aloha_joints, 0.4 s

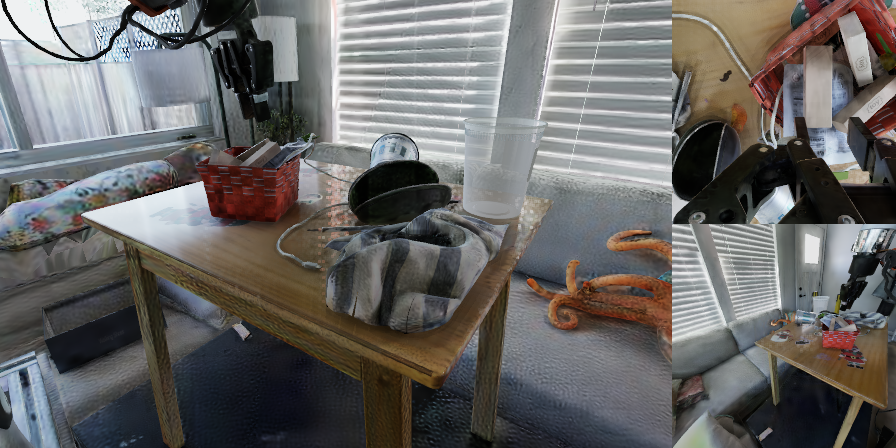R joints 5 -34 7 -144 0 121 16, 408 82 157, 19 -2 -98, 7 100 -1, 35. Camera 105 -426 218, 62 69 -38, 74 -67 -1
[0.093, -0.600, 0.120, -2.517, 0.007, 2.119, 0.278, 0.40]

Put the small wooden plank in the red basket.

[0.093, -0.616, 0.111, -2.415, 0.014, 2.005, 0.267, 0.40]
